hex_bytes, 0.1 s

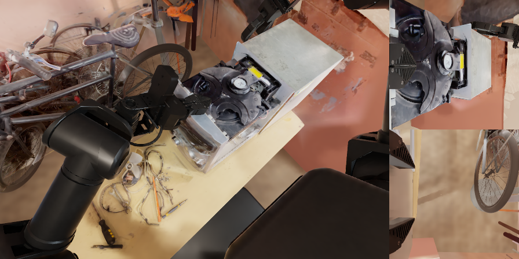R 226 543 660, -24 95 20, 79 8 60, 80. L 33 481 309, 67 54 51, 59 2 -81, 0. Camera 816, 0 91 42, 100 0 0

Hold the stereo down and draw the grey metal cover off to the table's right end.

7F68117FC80080080041E800800800800800800FFF
